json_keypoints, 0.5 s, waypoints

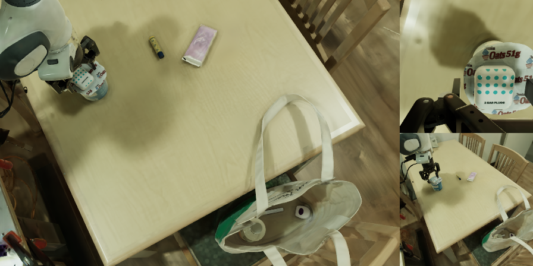R 427 168 97, 0 -1 -100, 92 39 0, 76. Camera 486 -347 1032, 14 25 -96, 88 -47 0
{"arm": {"points": [426.9, 168.9, 217.3, 382.9, 149.4, 97.4, 470.9, 186.8, 97.1]}}

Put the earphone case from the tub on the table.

{"arm": {"points": [426.6, 168.7, 217.3, 401.1, 156.8, 97.3, 452.7, 179.4, 97.3]}}
